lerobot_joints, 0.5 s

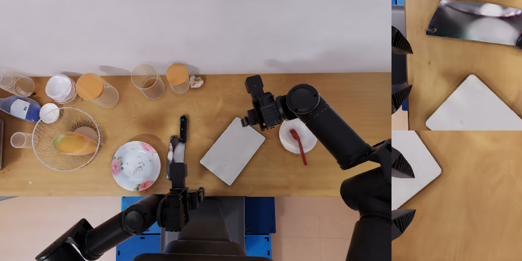R joints -57 -36 69 -74 -125 69 -59, 424 -189 65, -1 0 -100, 28 -96 0, 44. L joints 6 36 -47 -135 108 28 89, 154 35 86, 6 -19 -98, 7 -98 20, 44. Camera 295 7 917, 11 3 -99, 2 -100 -3
{"right_j1.pos": -57.3, "right_j2.pos": -35.8, "right_j3.pos": 68.9, "right_j4.pos": -73.7, "right_j5.pos": -124.6, "right_j6.pos": 69.5, "right_j7.pos": -59.2, "right_grip.pos": 47, "left_j1.pos": 6.0, "left_j2.pos": 35.8, "left_j3.pos": -46.7, "left_j4.pos": -134.7, "left_j5.pos": 107.9, "left_j6.pos": 27.9, "left_j7.pos": 89.5, "left_grip.pos": 47}

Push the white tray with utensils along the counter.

{"right_j1.pos": -59.6, "right_j2.pos": -28.2, "right_j3.pos": 70.8, "right_j4.pos": -66.0, "right_j5.pos": -122.0, "right_j6.pos": 69.4, "right_j7.pos": -57.1, "right_grip.pos": 48, "left_j1.pos": -36.3, "left_j2.pos": 29.7, "left_j3.pos": -93.8, "left_j4.pos": -127.0, "left_j5.pos": 117.7, "left_j6.pos": -11.7, "left_j7.pos": 89.9, "left_grip.pos": 48}
